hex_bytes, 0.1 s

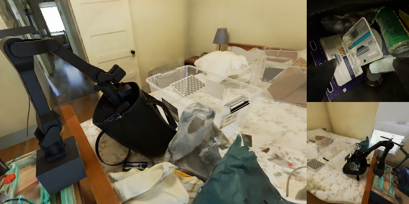R -170 439 661, 32 91 28, 51 9 -86, 86. Camera 653, -4 52 85, 100 7 0

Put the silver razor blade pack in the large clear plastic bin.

7D284F891800800800000
